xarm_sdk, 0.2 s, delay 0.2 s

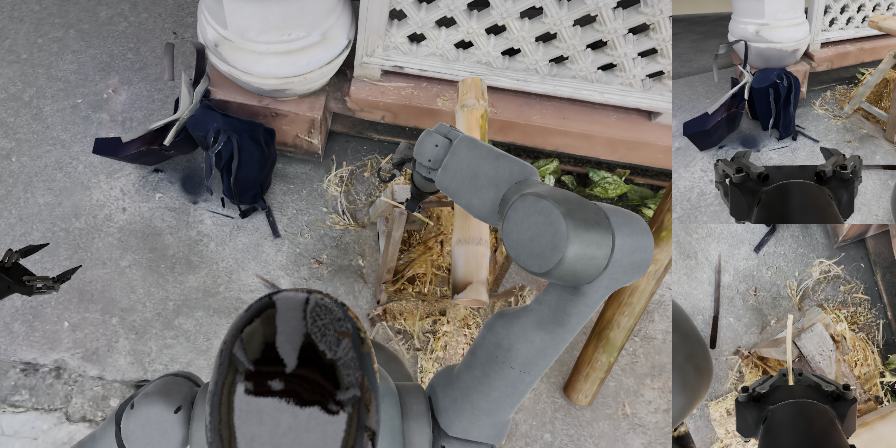R 472 -195 466, 6 2 -100, 89 -45 4, 6. L 297 581 512, 70 -39 -60, -48 -88 1, 97. Camera 28 -25 1428, 38 1 -92, 5 -100 1
right.set_servo_cartesian([472.2, -194.7, 465.6, 177.5, -2.8, 63.4])
right.set_gripper_position(50)
left.set_servo_cartesian([296.7, 580.9, 511.6, 179.1, -53.0, -27.9])
left.set_gripper_position(850)

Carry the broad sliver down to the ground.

right.set_servo_cartesian([416.2, -169.1, 436.0, 175.6, -5.0, 64.7])
right.set_gripper_position(0)
